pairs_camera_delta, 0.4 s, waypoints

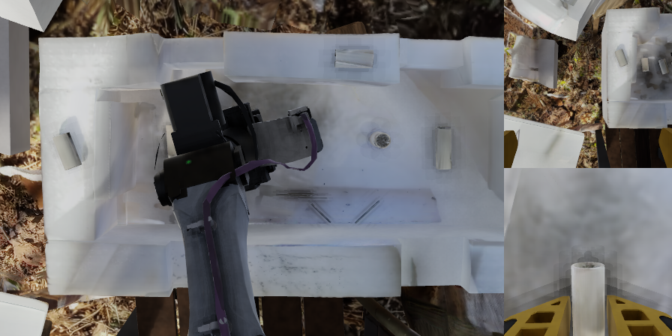R 9 -41 851, 33 -24 91, 30 94 14, 20. L -298 118 504, 1 -56 83, 100 -1 -2, 93. Camera 869, -3 10 -99

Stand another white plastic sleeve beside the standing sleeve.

R: position x=-1 y=+13 z=+2 rotation rx=-2.4 ry=-0.2 rz=+12.7 grip=-12 | L: position x=+0 y=+0 z=+0
